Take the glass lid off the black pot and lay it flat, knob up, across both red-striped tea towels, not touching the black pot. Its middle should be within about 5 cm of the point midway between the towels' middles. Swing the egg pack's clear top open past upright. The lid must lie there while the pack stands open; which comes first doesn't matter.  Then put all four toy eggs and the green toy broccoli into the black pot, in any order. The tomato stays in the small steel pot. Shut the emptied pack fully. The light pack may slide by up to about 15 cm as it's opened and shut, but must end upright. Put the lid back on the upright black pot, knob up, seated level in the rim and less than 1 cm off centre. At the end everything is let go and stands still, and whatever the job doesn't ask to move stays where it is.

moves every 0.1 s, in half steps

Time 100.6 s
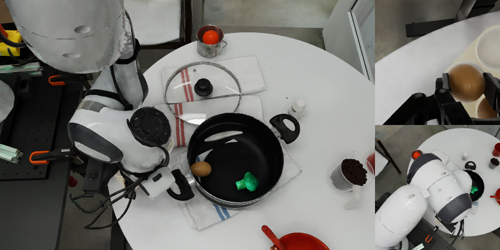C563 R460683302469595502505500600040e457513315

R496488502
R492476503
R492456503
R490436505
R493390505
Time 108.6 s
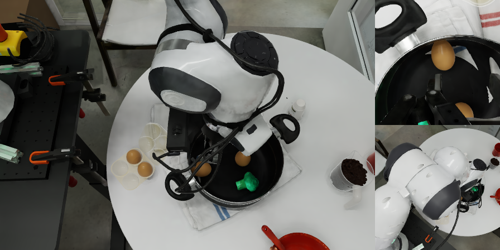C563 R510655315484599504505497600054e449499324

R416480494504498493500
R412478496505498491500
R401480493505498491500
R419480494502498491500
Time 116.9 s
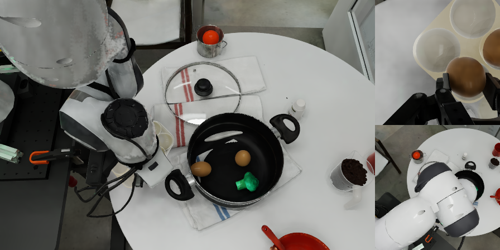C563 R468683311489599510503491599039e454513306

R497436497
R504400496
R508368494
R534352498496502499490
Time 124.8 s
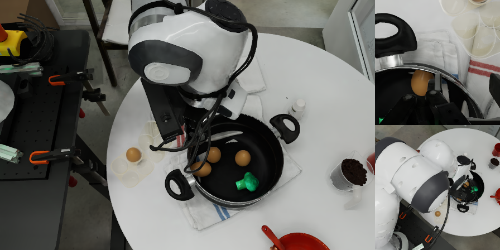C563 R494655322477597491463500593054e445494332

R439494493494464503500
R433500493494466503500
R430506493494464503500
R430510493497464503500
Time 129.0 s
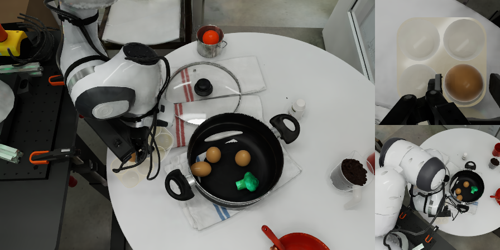C563 R459683321476595479431499573054e457514344

R501508499
R501504499
hold
hold
hold
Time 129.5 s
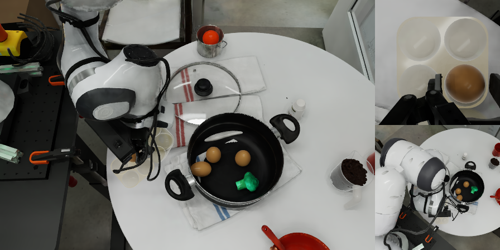C563 R459683321477595479431500573054e457515344

R500500500500500500460
R500498500500500500460
R500500500500500500460
R500500500500500500460
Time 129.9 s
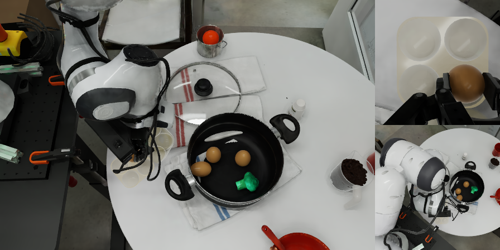C563 R459683321477595478431500573039e457515344

R500500500500500500462
R500500500500500500462
R500500500500500500462
hold
R497488500
R493476502
R492456500
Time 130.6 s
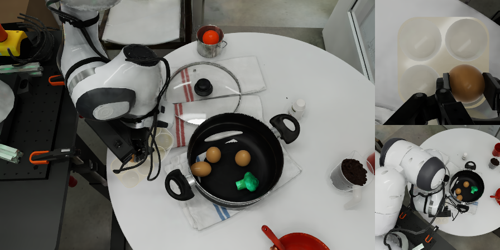C563 R459683320477595478431500573039e457515344

R490436502
R493394502
R494356503
R518336495507500501490
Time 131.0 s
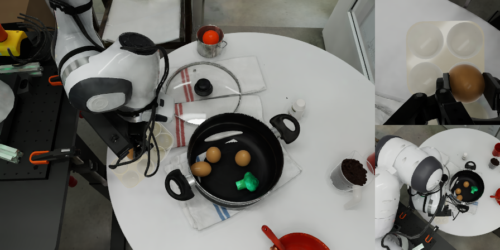C563 R460676320478595478432501574039e453507344

R542330490510498501490
R560356482514498499490
R565386476514498499490
R564412474516498501490
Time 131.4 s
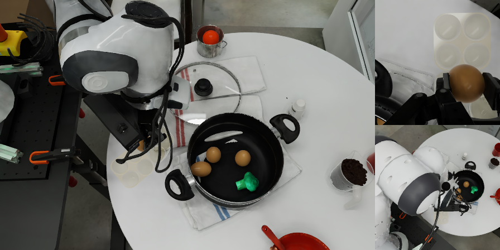C563 R472655318481597483433500574039e440489333

R542444484510498504490
R550464486510496504490
R560476487510496504490
R577480484511496502490
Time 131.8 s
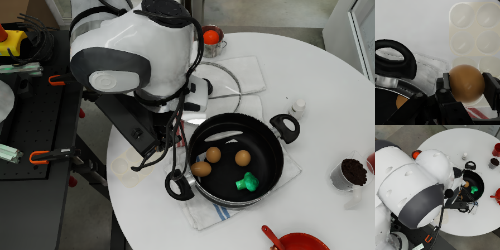C563 R481650315482598487433498574039e438487327

R562484483509496502490
R566492481510496504490
R570498480511496502490
R581502479513498504490
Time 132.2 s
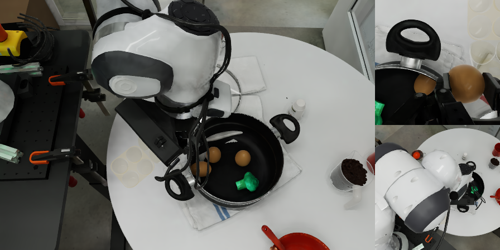C563 R492648312484598491433496574039e439488324

R564502483510498504490
R569504481511496502490
R576504482511496502490
R585502481514496502490
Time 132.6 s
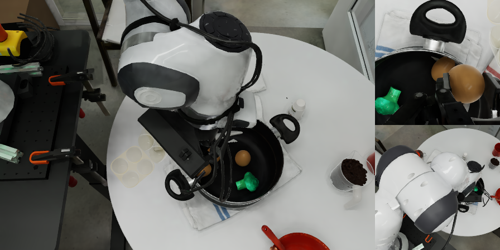C563 R502649309486599494433494574039e442492320

R569500484511496502490
R569516484511496502490
R569532484511496502490
R574544484513496504490
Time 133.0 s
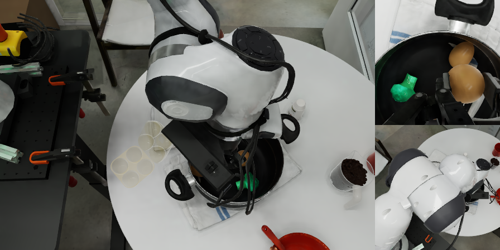C563 R513650306487599498433493574039e447497317

R559568489513496504490
R542584492510496504490
R527598497509496502490
R518574501509498502490
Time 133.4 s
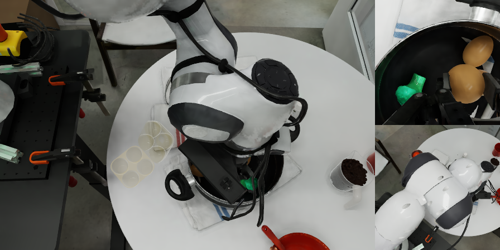C563 R517662305485599500433490574039e453508314

R518570501506498500490
R517562499506496500490
R517558499504496498490
R514552499504496498490
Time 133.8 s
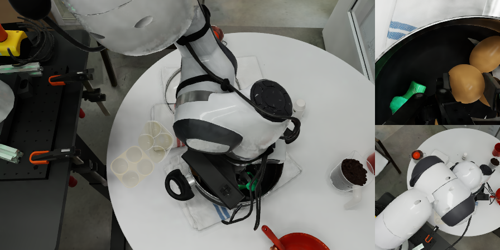C563 R518672305485599501434489574039e457516313

R513546498504496498490
R513536498
R514528497
R513522495
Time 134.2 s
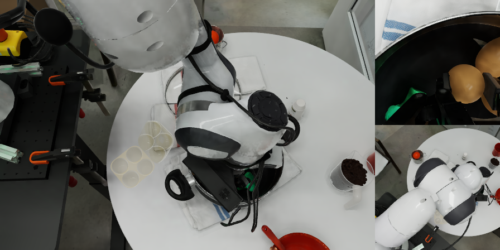C563 R518678305485599502434489574039e459521312

R511518497
R510516495
R510512495
R510510495
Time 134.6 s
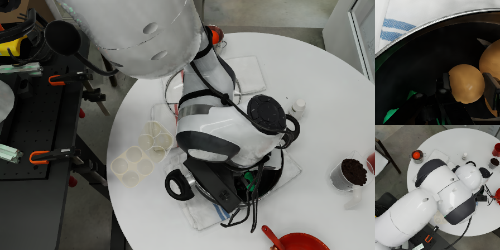C563 R519681305485599502434488574039e460523312

R510508495
R510504495503496497516
R507500495503496497516
R507498495503496497516
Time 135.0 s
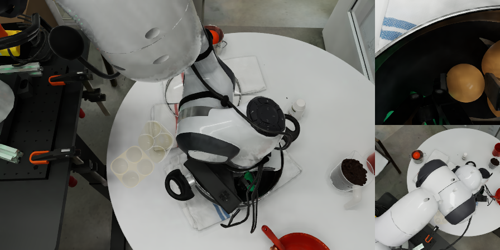C563 R519682305485599502434489574048e460524312

R507496495503496500510
R504494496
R504496496
R501496499
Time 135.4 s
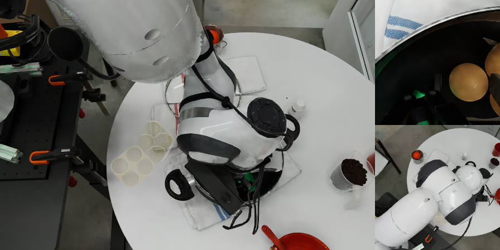C563 R520682304486599502433489573055e460524311

hold
R499498504
R497498506
R497498503
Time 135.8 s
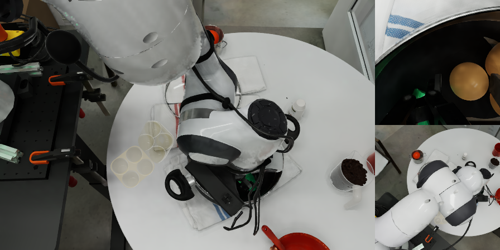C563 R520681305486599503432488573055e460524311

hold
hold
hold
hold
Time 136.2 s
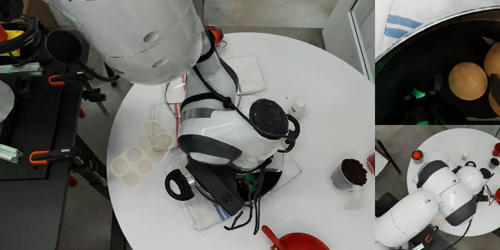C563 R520681305485599503432488573055e460523311

hold
R500456500
R500410500
R493372505497506500500
R481346509494514503500
R460366520489528509519
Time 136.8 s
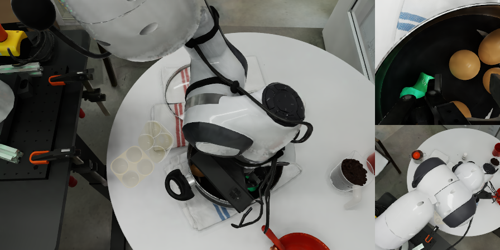C563 R522668304485599502434488575056e457515312

R445394531486540512519
R438432535482548514517
R436460534481552515508
R439476528478552515500
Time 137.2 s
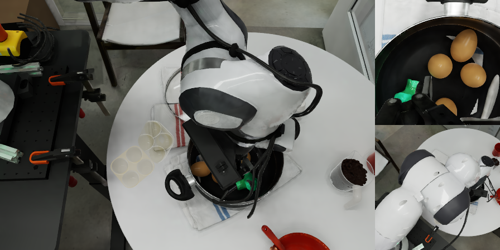C563 R516658310478598500452489587074e453506318

R445484525478554515500
R449486524478554515500
R450486522479554514500
R453486522478554512500
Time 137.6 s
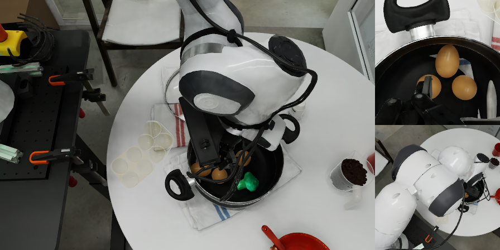C563 R510658314469595498476494597074e453505324

R453486522478554512500
R453486522478554512500
R454486523477554514500
R454488523477554514500
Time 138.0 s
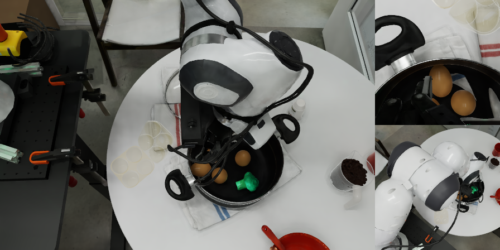C563 R504658318462592499500502600074e453505328

R456488522477554514500
R456490522478552512500
R456492522478552512500
R456496522477554514500
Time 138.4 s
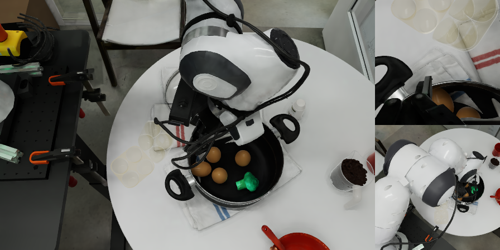C563 R498657323455589501524511596074e453505332

R456496522477554514500
R459498522477554514500
R459500522477554514500
R461502519477550514500
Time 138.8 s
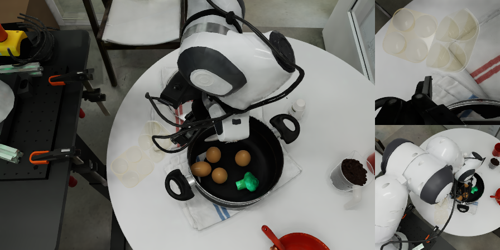C563 R493657327449586506546521586074e453505334

R464502516478544512500
R469502510479538511500
R478500504483528506500
R480500504485524505500
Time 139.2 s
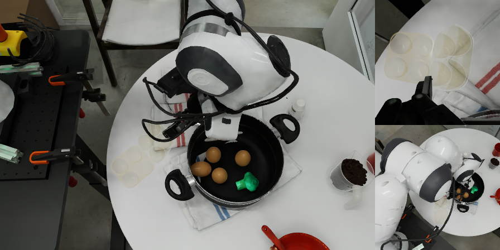C563 R489658330445583509557529577074e454506335

R480500504486524506500
R479500505486526506500
R478500504485526508500
R479500502486524506500
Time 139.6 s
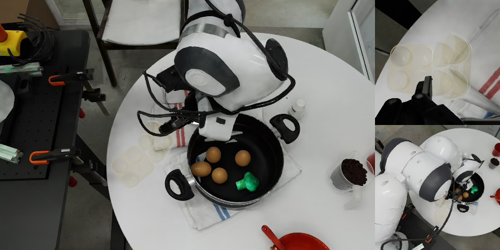C563 R487658332444582512564533570074e454506336

R484500499487518505500
R489500498490512502500
R491498495490508502500
R491498495492508500500
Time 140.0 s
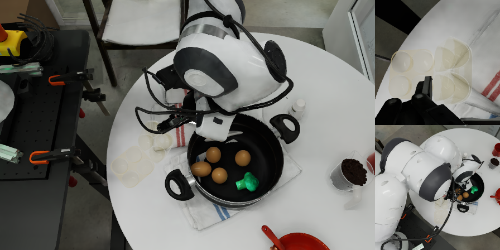C563 R486658332443581513566535567074e454506336

R493498493492508500500
R493498493492506500500
R494498495493504502500
R496498499
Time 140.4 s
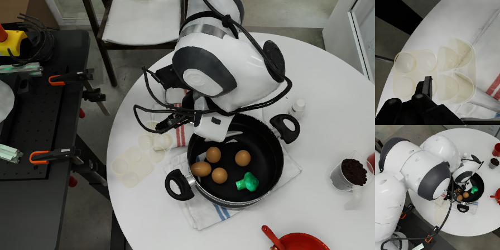C563 R486658331443581512567537564074e454506337

hold
hold
hold
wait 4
R499508510492500509500
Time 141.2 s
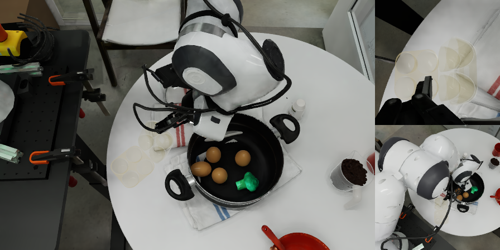C563 R485658331443581511567539563074e454506338

R498516517484502518500
R500528524476502524500
R504542522470498530500
R496556513470496527500
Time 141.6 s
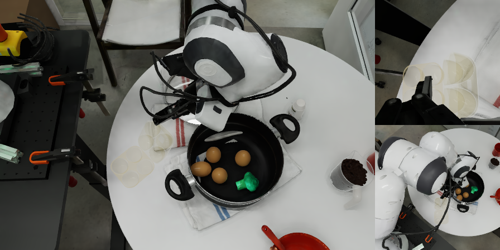C563 R483658336436576508565549558074e455509341

R490566505474494522500
R493556493481494515500
R489548485488496510500
R491538481492496506500
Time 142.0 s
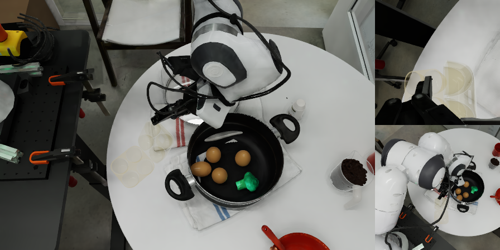C563 R480665339429571501560559554074e459519346

R491530481493496505500
R492526485494496503500
R492526488494496500500
R494526489496496499500
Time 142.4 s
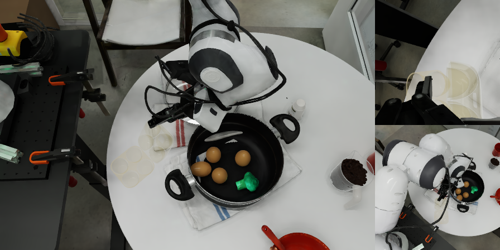C563 R478668338428569501559561553074e459521346

R492528490496496499500
R491530489496496499500
R494528492497496497500
R498524493497496497500
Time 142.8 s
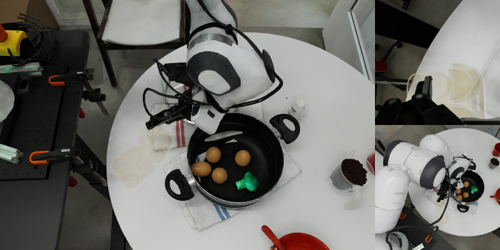C563 R476669337427568501558562553074e460522346

R501520493497496497500
R503518494497496497500
R504518496497496497460
R504516496497496497460
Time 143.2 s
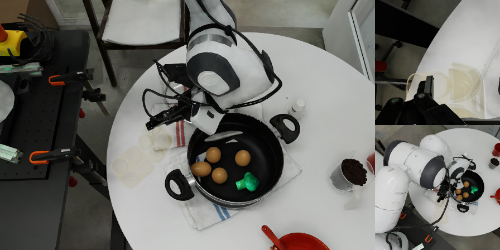C563 R476670337427569500558562553067e460522346

R503516494497496497460
R501512496497496497460
R501508499499498499460
R501502501500498500460
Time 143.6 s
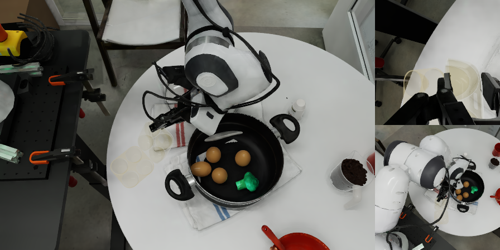C563 R476671336428569498558562553036e460523347

R503500500500500500463
R503500500500500500464
R496488496511496488465
R488476495522492476490
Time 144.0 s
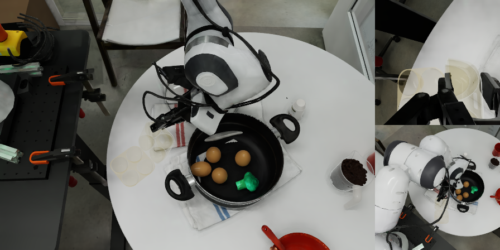C563 R477672336430571498559560554035e460522346

R476466491534488469490
R463454490539488466490
R456446489545490465490
R454444488546490464490
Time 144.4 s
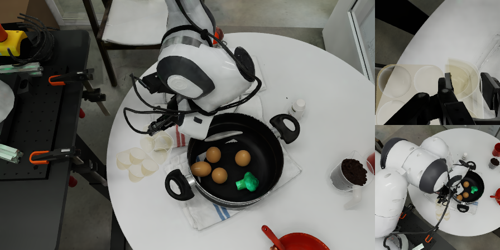C563 R475671334441581503562543565035e457513342

R453448487548488465490
R453452487546488464490
R454458485546488464490
R457462482545488465490
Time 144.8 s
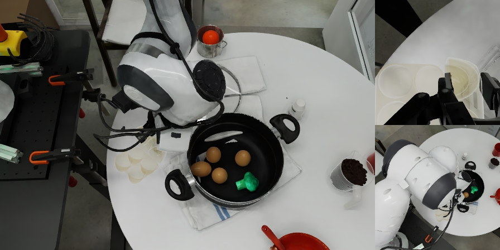C563 R471667331455587518563517576035e452503330

R458468478547488467490
R462474476547486467490
R465480473547486467490
R468486473545488465490
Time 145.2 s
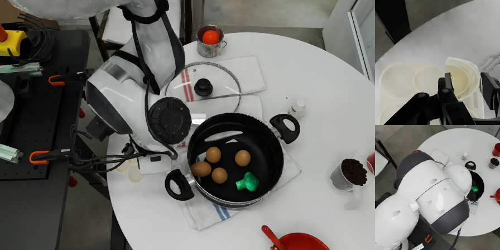C563 R466665327468587538557486581035e447500312

R470492473545488468490
R472498474545488468490
R479500484533490476531
R487500499522494485531
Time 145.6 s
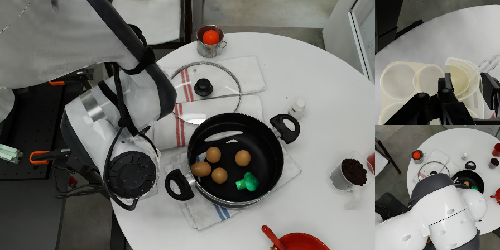C563 R462665321477582552550464579039e442501297

R483500495503498500531
R475500488489498509524
R476496481474498517515
R477492471461498524507
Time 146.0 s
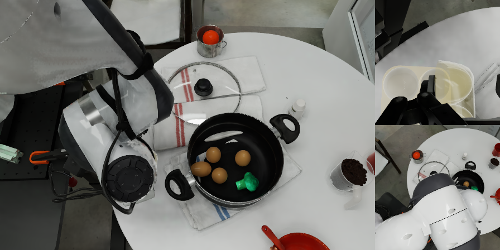C563 R460667320473584548550470581067e443501299

R481486464453500528500
R485480460450500528500
R487482455450500528500
R482486451452500526500
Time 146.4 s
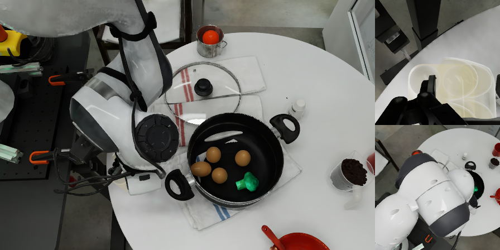C563 R458667315462588529552494585066e447499313

R481494450459502525500
R479502451464502524500
R480514454478504518500
R480524460488504513500
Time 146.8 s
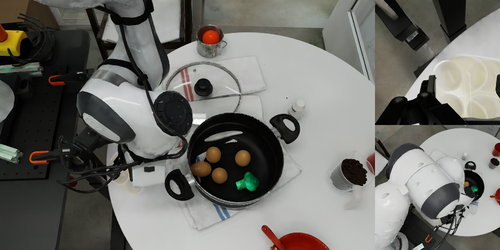C563 R456667310454588511551516585066e450501324

R480526466495504509500
R483524468497502506500
R488520475
R492520479
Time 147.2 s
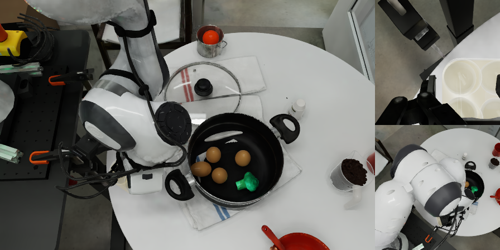C563 R454671307452587511551519584066e453504324

R495514479
R495516479
R495516479
R495516482
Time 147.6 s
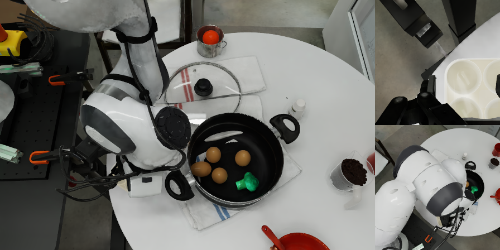C563 R454673306451587510552519583066e454506323

R496512483
R497508486
R498506487
R498506487
R498506487
R498506487
